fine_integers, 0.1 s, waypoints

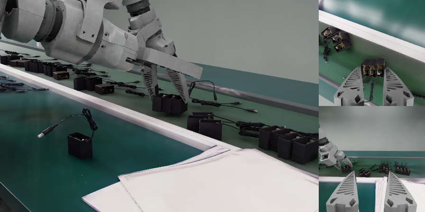R 342 -248 184, 93 3 -36, 3 -100 0, 119. L 554 -7 43, 31 -13 -94, -33 91 -23, 81. Camera -120 -776 303, 61 74 -26, 77 -64 0
34204,-24755,18392,-25766,-316,-17655,11876,55363,-665,4312,-5310,27911,-2682,8143

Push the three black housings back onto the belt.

34204,-24754,18393,-25766,-316,-17655,11876,55363,-637,3453,-5199,27786,-2603,6968
